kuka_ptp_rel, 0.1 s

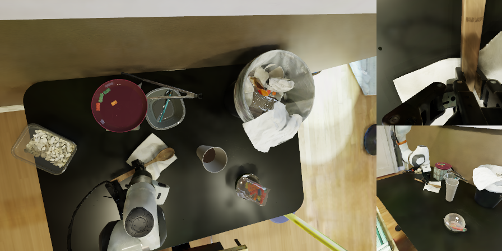R joints 25 39 -8 -125 13 170 76, 554 146 34, 14 1 -99, 93 35 13, 17. Camera 761 100 821, -6 -20 -98, -7 -98 21

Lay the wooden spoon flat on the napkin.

PTP_REL {A1 -0.03, A2 0.16, A3 0.04, A4 0.10, A5 0.00, A6 0.06, A7 0.01}
GRIP(0.0)
